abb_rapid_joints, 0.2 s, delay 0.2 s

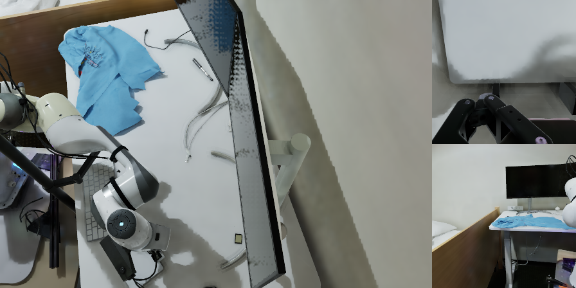R joints -73 64 -71 -75 64 98 -91, 670 -291 8, 4 6 -100, -65 76 2, 70. Camera 897 -507 1156, -3 46 -89, 100 5 -1
MoveAbsJ [-72.7,64.1,-71.3,-74.7,63.8,97.9,-90.8], vmax, fine, tool0;
g_MoveTo 70.2;

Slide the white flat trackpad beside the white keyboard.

MoveAbsJ [-74.4,65.5,-73.1,-74.7,63.4,98.4,-81.2], vmax, fine, tool0;
g_MoveTo 69.9;
